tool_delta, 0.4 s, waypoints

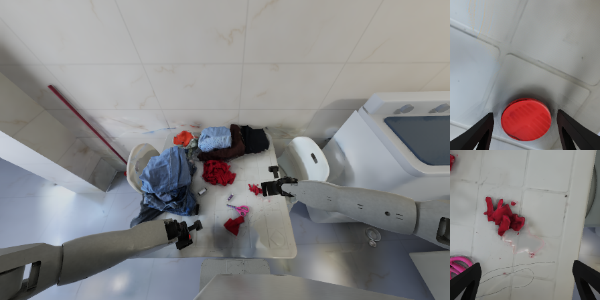R 239 777 321, -6 93 37, 99 1 14, 89. L -212 913 111, 7 100 2, 43 -1 -90, 63. Base. Camera 930, -1 81 59, 100 1 0

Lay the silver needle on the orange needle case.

R500499501500501500501 L480456458500500499489 B500500500
